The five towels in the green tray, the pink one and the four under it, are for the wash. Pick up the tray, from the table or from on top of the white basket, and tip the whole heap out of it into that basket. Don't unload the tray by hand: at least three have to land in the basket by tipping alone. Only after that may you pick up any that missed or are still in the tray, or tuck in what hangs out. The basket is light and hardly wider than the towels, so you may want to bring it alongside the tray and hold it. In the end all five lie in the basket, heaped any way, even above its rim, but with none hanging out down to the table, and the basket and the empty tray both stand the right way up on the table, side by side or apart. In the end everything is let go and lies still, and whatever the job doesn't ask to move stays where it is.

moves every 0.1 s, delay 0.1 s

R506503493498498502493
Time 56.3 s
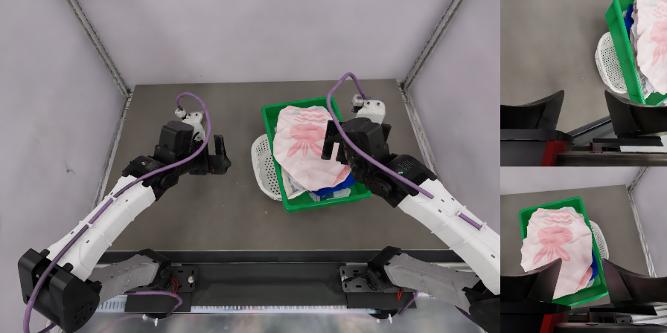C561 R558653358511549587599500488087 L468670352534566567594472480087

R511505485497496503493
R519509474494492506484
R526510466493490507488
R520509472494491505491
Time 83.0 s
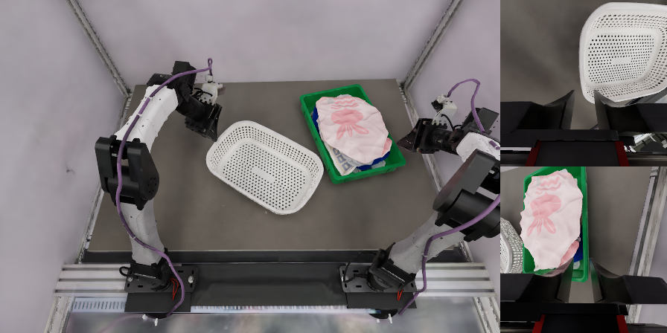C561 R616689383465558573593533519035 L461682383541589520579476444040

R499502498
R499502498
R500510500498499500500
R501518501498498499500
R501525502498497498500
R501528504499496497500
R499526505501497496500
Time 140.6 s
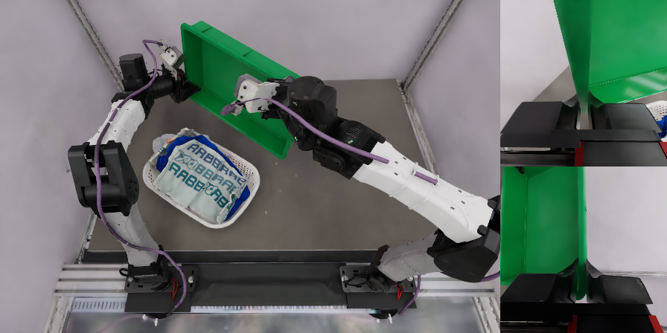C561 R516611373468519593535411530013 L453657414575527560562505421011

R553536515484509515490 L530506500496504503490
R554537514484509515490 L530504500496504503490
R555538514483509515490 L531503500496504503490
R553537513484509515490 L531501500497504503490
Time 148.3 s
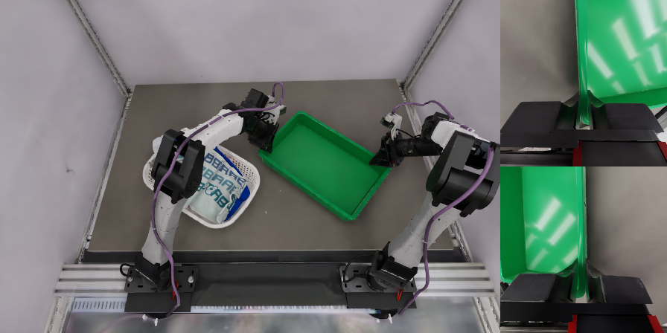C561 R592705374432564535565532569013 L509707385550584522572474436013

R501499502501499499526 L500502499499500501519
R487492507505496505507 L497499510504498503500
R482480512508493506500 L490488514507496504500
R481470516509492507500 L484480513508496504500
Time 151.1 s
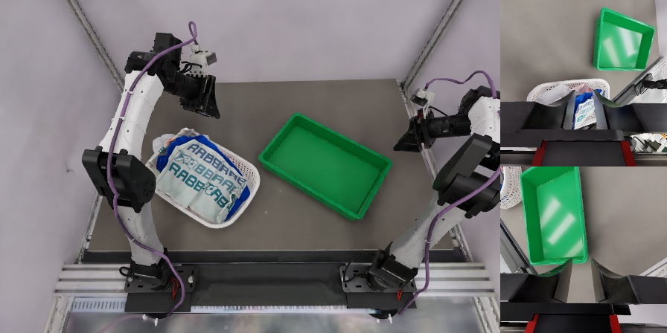C561 R604681374432564536565530570040 L465655385556577532578463450037

L445475497512495505500
L459481499511496506500
L459484499510497506500
L457486497510497507500
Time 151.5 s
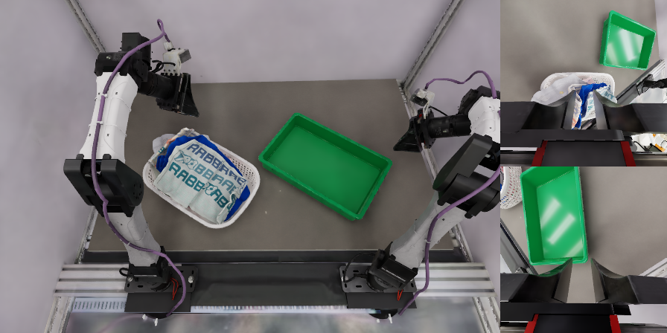C561 R604681374432564536565530570040 L451652383555575536580463453037

L450486495510496507500
L457484497511496507500
L456483497511496508500
L458484496510497508500
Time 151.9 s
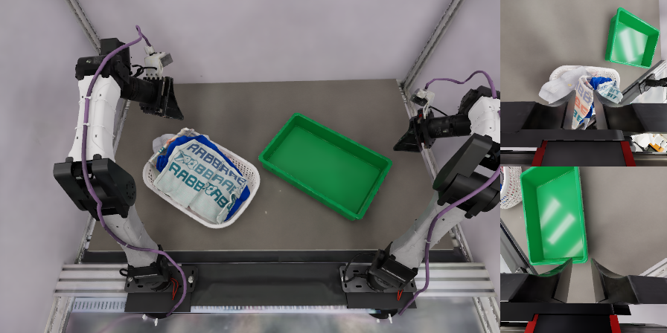C561 R604681374432564536565530570040 L440653381555575538582463456037

L456485495509497508500
L457486496509496508500
L462486497509497508500
L470486498509498509500
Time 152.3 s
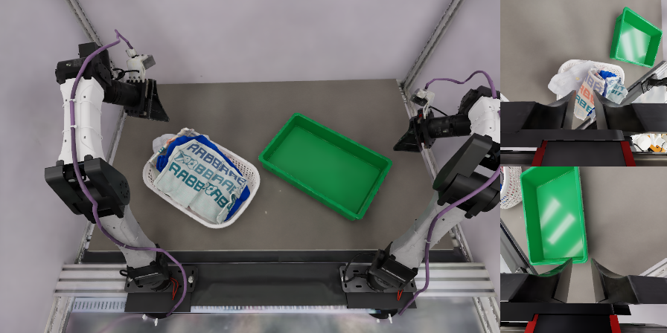C561 R604681374432564536565530570040 L429653379554574541583463458037

L473486498508499509500
L474487499508498509500
L476487500508498509500
L477486502508498509500
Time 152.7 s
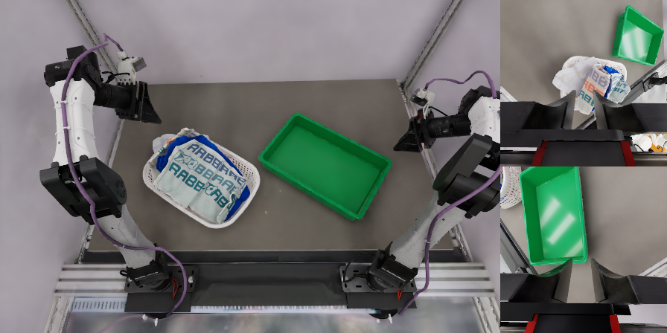C561 R604681374432564536565530570040 L425653378554574541583463458037

L479487502508498509500
L479487502508498509500
L478487503508498509500
L480487503507498509500
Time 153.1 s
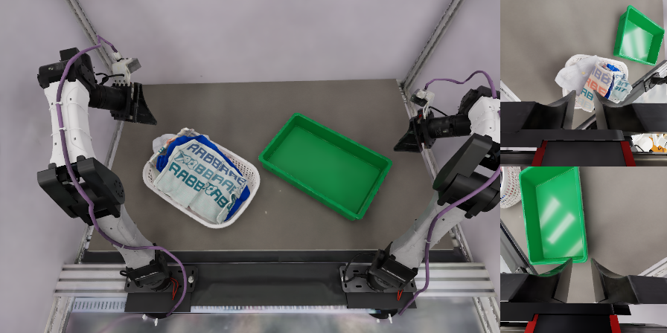C561 R604681374433565536565530570040 L422653377554573542583463458037

L483487504507498509500
L486488505507498509500
L487489506506498509500
L487490506506498509500
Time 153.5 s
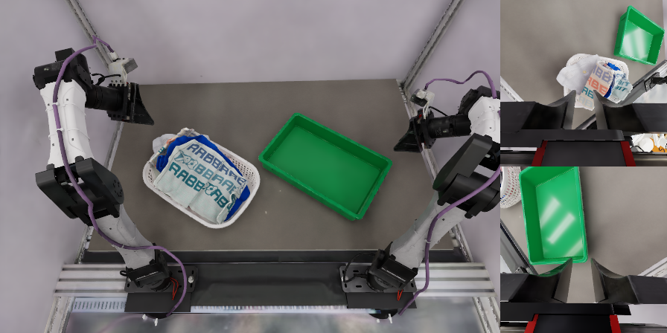C561 R604681374433565536565530570040 L421653377554573543583463458037

L487490506506498509500
L487492505506498509500
L488495504504498508500
L489496503503498507500
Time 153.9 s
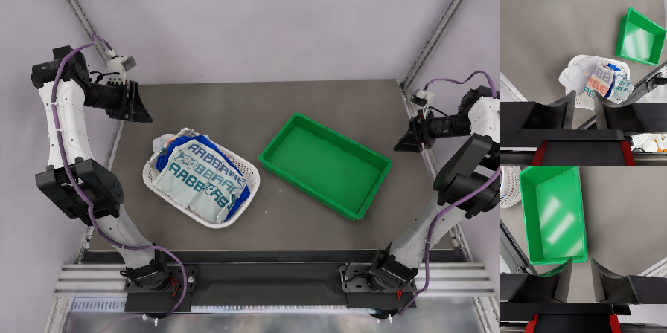C561 R604681374433565536565530570040 L420651377552573544584467457037

L492495502503499505500
L496495502503499504500
L498497500
L501498500
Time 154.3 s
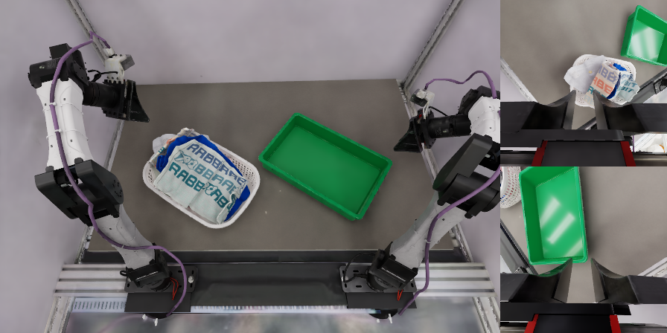C561 R604681374433565536565530570040 L417651378547575547586472458037

L502499499
L503501499
L503504499
L503504499
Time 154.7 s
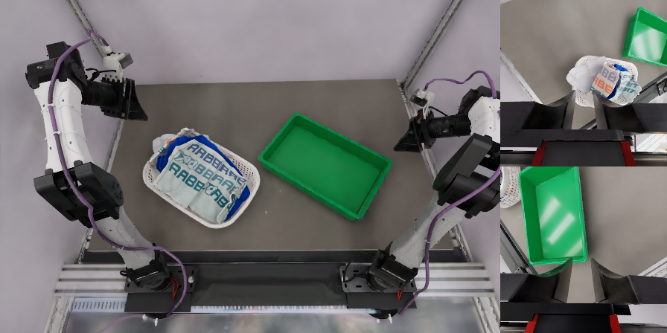C561 R604681374433565536565529570040 L417649378546574548587474457037

L502504499
L502503499
L502503499
L502502499
L501502499
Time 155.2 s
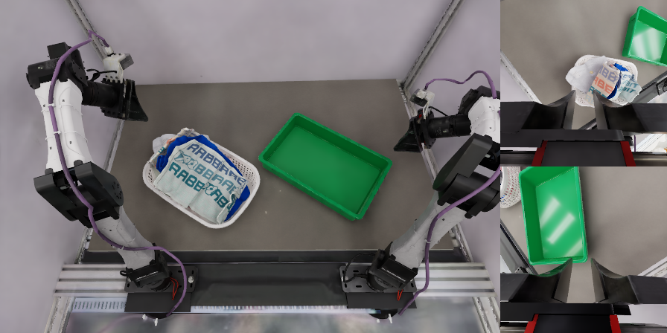C561 R604681374433565536565529570040 L417650378546575548587474457037

hold
hold
hold
hold
